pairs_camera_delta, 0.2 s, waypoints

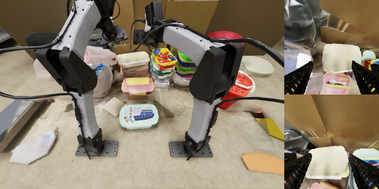R 1 -316 570, -34 -31 89, 94 -3 35, 93. L -146 -288 553, 3 4 100, 93 -36 -2, 93. Camera 553, -1 -62 -78

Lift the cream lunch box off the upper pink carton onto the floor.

R: position x=+11 y=+11 z=+5 rotation rx=-4.2 ry=+6.1 rz=-2.4 grip=-60 | L: position x=+0 y=-2 z=-2 rotation rx=+0.9 ry=-0.3 rz=-0.1 grip=+1
